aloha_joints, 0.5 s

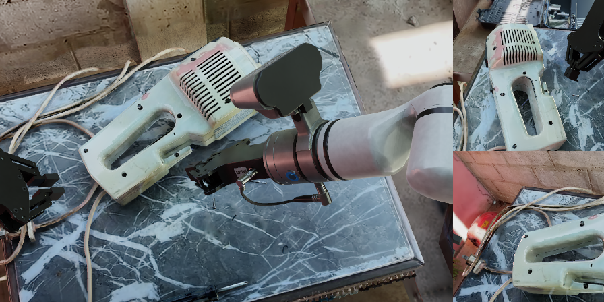R joints 42 87 -102 -109 -112 -73 216, 381 -13 80, 33 60 -73, 50 -77 -41, 3. L joints -45 -64 97 73 69 87 -123, 387 148 129, 13 -66 -74, -98 -19 0, 13. Camera 119 21 790, 36 -10 -93, -26 -96 0
[-0.780, -1.117, 1.690, 1.275, 1.204, 1.522, -2.151, 0.20, 0.740, 1.515, -1.774, -1.909, -1.955, -1.280, 3.768, 0.05]

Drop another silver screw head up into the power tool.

[-0.780, -1.117, 1.690, 1.275, 1.204, 1.522, -2.151, 0.19, 0.499, 1.651, -1.796, -1.944, -2.005, -0.976, 3.315, 0.00]
